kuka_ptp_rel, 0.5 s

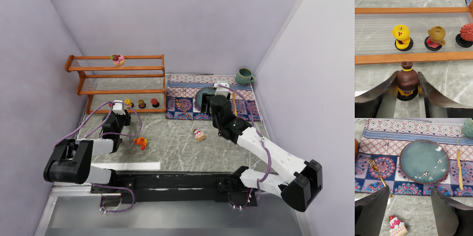R joints 36 66 51 -8 36 11, 333 -176 250, 95 -4 -31, -2 -100 5, 68. L joints -5 83 17 52 -1 -2, 366 276 99, 97 -7 -23, -6 -100 3, 31. Camera -122 8 859, 52 -2 -86, -2 -100 2

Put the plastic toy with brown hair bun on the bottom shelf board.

R: GRIP(67.8)
L: PTP_REL {A1 8.21, A2 9.04, A3 7.60, A4 2.39, A5 4.14, A6 1.95}
L: GRIP(0.0)
